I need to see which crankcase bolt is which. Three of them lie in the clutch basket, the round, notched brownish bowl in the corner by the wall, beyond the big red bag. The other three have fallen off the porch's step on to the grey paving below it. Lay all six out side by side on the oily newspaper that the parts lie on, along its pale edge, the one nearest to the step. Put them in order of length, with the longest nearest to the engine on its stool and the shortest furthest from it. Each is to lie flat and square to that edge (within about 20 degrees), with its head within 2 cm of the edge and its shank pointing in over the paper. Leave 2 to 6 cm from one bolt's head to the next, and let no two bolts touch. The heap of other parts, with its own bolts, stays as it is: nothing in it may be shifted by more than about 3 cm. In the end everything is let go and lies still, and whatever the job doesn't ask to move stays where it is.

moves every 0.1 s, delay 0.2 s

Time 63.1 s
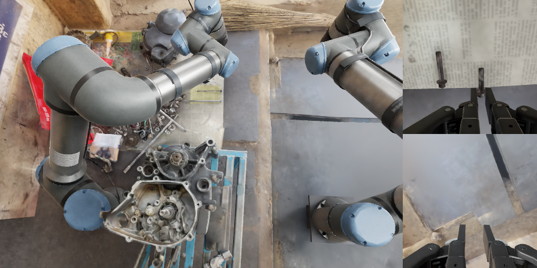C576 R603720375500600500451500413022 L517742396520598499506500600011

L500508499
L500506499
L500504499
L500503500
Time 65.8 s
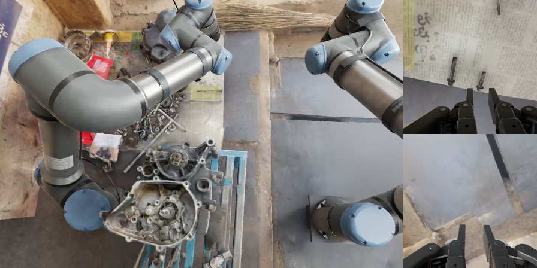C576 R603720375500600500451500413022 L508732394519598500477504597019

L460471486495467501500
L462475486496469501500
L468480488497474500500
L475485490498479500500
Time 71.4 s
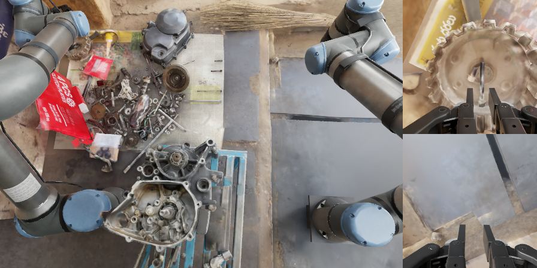C576 R603720375500600500451500413022 L355739412497600508547509412019

hold
L501502499
L501503499
L501509500
L501514500
L501512500
L501506500
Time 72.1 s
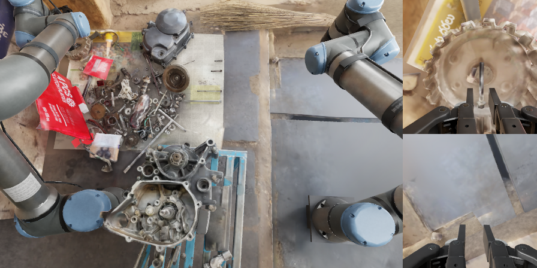C576 R603720375500600500451500413022 L355741412497600508547509412019

L500502501
L500501500
hold
L501501500500500500480
L501501500500500500480
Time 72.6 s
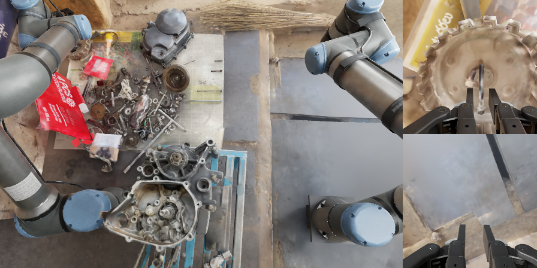C576 R603720375500600500451500413022 L355743412497600508547509412019

L500501500500500500482
L501498498500500500495
L501498500500500500495
L501498499500500500495
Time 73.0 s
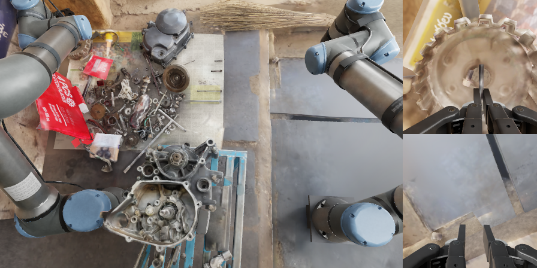C576 R603720375500600500451500413022 L355743412497600508547509412005

L500498501
L500498501
L500498500
L500498500
L501492500
L502487500
L503483500
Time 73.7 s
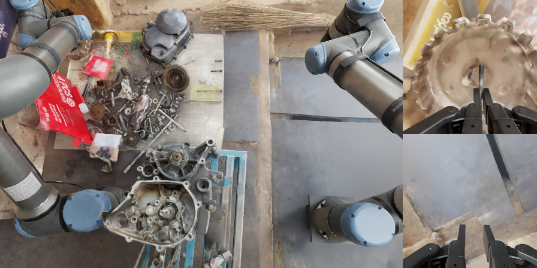C576 R603720375500600500451500413022 L355743412497600508547508412005

L504482501
L503483501
L503483501
L503483500
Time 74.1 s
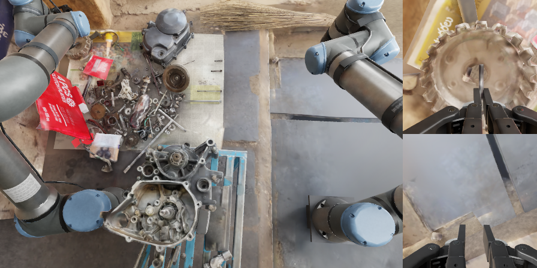C576 R603720375500600500451500413022 L356737412497600508547508412005

L503482500
L503482500
L503483501
L502489501
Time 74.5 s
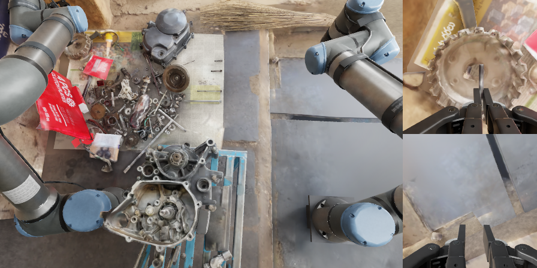C576 R603720375500600500451500413022 L357732412497600508547508412005

L501495501
hold
hold
L509496501500504500495
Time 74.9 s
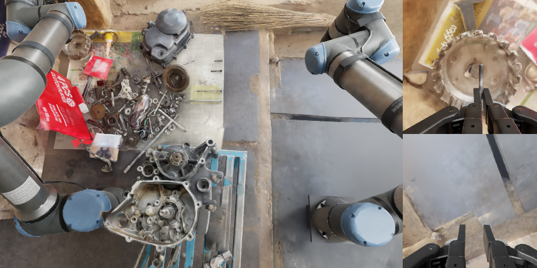C576 R603720375500600500451500413022 L358728412497600508547508412005

L536488504499513500495
L573477506499526500495
L610468503498539501495
L634460494499549501495
L648456480498555501495
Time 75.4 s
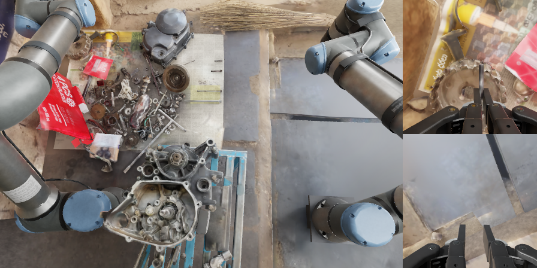C576 R603720375500600500451500413022 L374723413498600508528508404005

L597471482499537500495
L595472473499538501495
L599471463499541501495
L629461445499554501495
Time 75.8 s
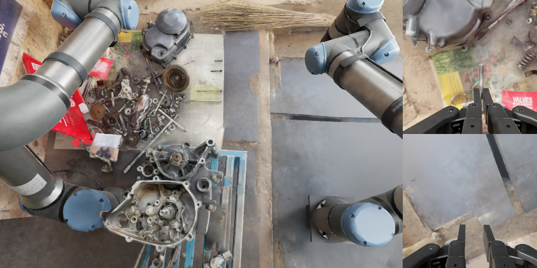C576 R603720375500600500451500413022 L418710408501600506472506404005

L605467444499547501495
L578475451500537501495
L547485467500524501495
L520494485500511500495
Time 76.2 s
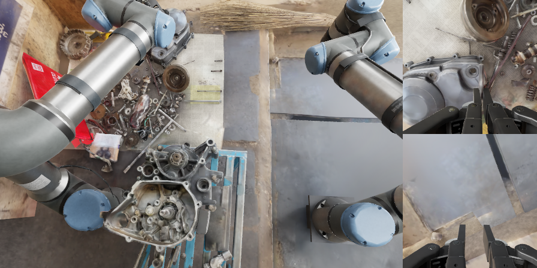C576 R603720375500600500451500413022 L457698391503600504424505435005

L504499496
hold
hold
hold
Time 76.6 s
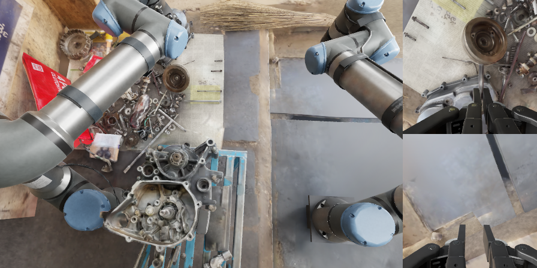C576 R603720375500600500451500413022 L465695385503600504415505447005

L500501499
L502503500500503500495
L506505500500507500495
L510508501500511500495
L513512500500514501495
L515514500500518501495
L517516500500521501495
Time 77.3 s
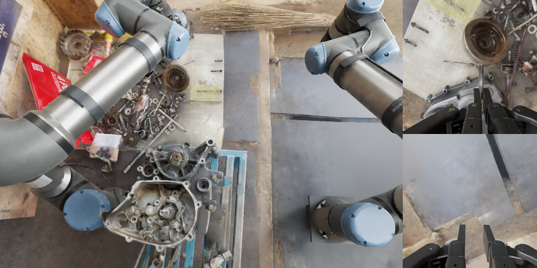C576 R603720375500600500451500413022 L467697385504600503411505455005

L519518500500524501495
L521521499500526501495
L523522498500528501495
L524523498501530501495
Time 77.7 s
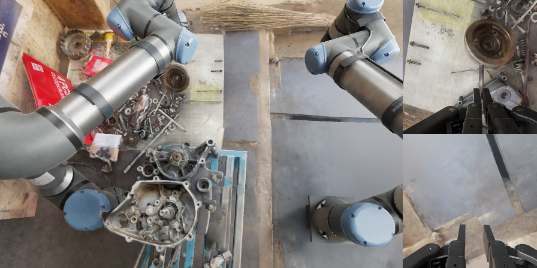C576 R603720375500600500451500413022 L473702385504600503402504480005

L525524497501531501495
L526526496501533501495
L526527495500533501495
L527527494500534501495
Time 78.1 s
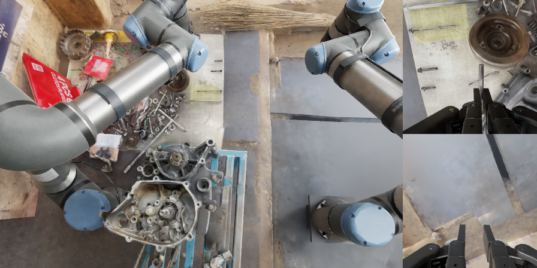C576 R603720375500600500451500413022 L482710384504600503402503518005

L526527494500534500495
L526527493501535500495
L525527492501534500495
L525527491501534501495
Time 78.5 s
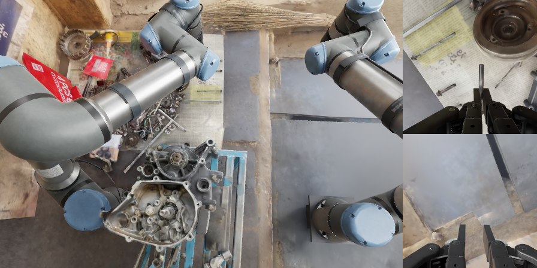C576 R603720375500600500451500413022 L491719382504600502418502557005

L523526491500532501495
L522525490500531501495
L521524490500529501495
L520523490501528500495
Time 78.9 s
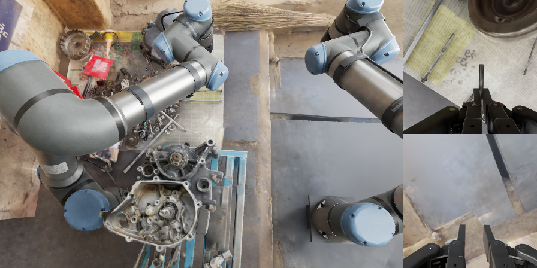C576 R603720375500600500451500413022 L499728379504600501448501585005

L517521491501526500495
L515519491501523500495
L513517492500520501495
L511515493500517501495
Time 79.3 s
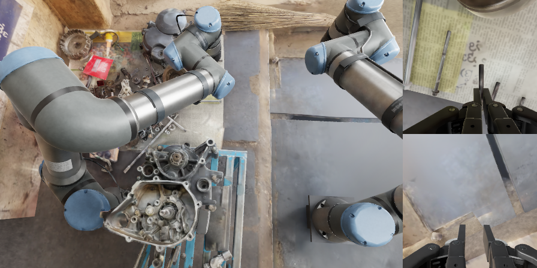C576 R603720375500600500451500413022 L506735376504600501480500598005

L509512494500514500495
L508509496500511500495
L504507497500507500495
L502504499500503500495
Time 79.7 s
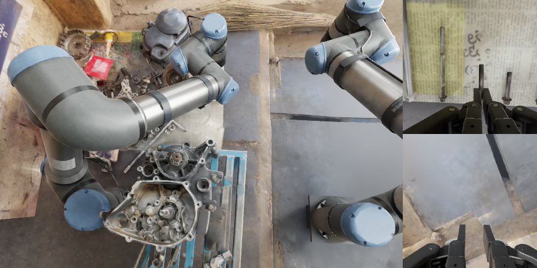C576 R603720375500600500451500413022 L510740373504600500500500600005

hold
hold
hold
hold
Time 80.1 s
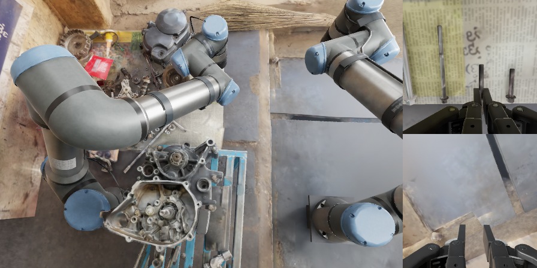C576 R603720375500600500451500413022 L511741373504600500505500600005

L500506500
L500510500
L500512499
L501511499
L501510500
L501508500
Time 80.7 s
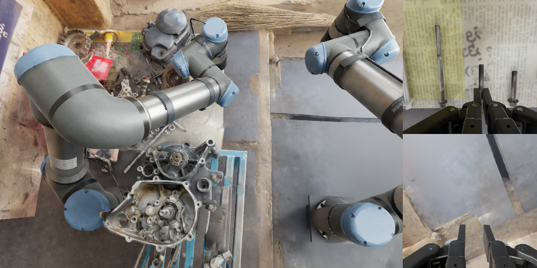C576 R603720375500600500451500413022 L511744373504600500505500600005

L500506500
L500504500
L500503500
hold
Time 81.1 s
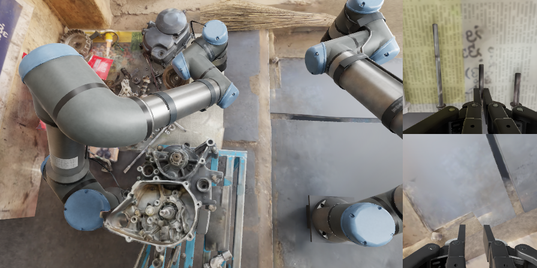C576 R603720375500600500451500413022 L511746373504600500504500600005

L500500500500500501514
L500500500500500501513
L500494500500500500513
L500488500
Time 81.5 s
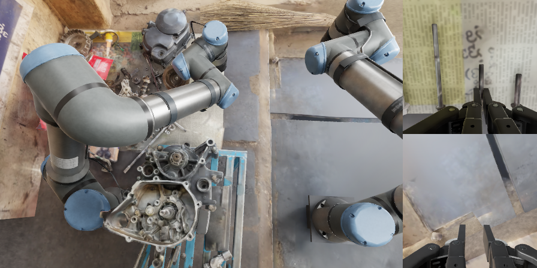C576 R603720375500600500451500413022 L511747373504600500504500600010

L500482500
L499482500
L500488501
L500494501
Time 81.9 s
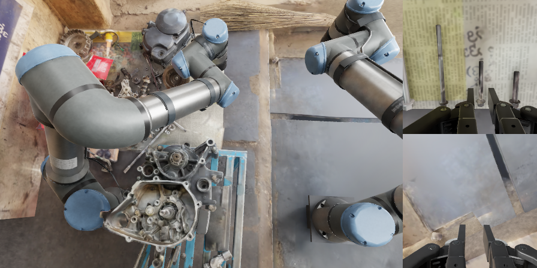C576 R603720375500600500451500413022 L511743373504600500505500600018

L501498501
L501498501
hold
hold
hold
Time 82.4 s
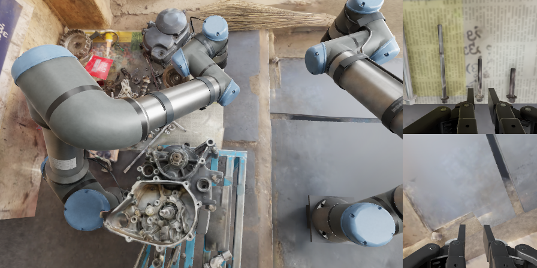C576 R603720375500600500451500413022 L511741373504600500505500600018

hold
L496496502500497500500
L485486507500490501500
L471473513499480501500
L458462517499471500500
L450456518499466500500
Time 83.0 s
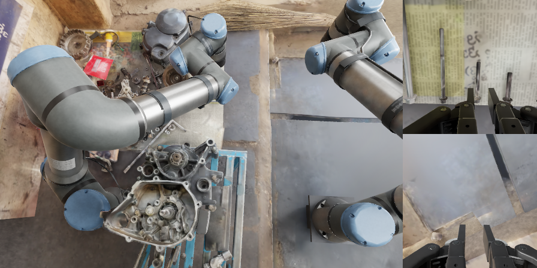C576 R603720375500600500451500413022 L508738374503600500497500600018

L446455515499464500500
L448458512499467501500
L457465508500472500500
L471478505500482500500
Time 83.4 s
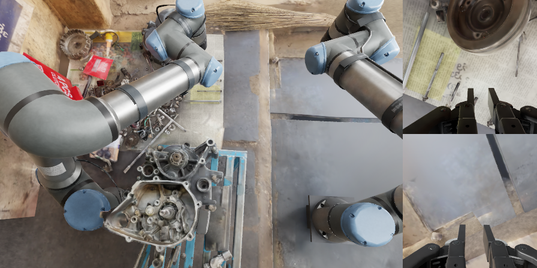C576 R603720375500600500451500413022 L490723380503600500457501590018

L486490502500491500500
L496499500
hold
hold
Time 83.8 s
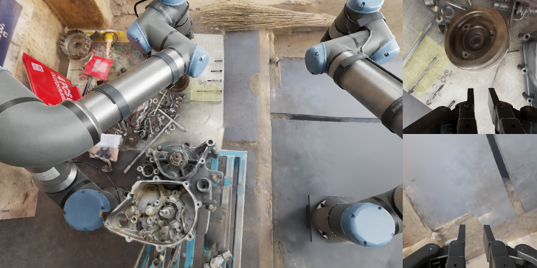C576 R603720375500600500451500413022 L481715382503600500439501579018

hold
L499500501
L494500505500496500500
L488501510500491500500
L480502517500484500500
L473504521499480500500
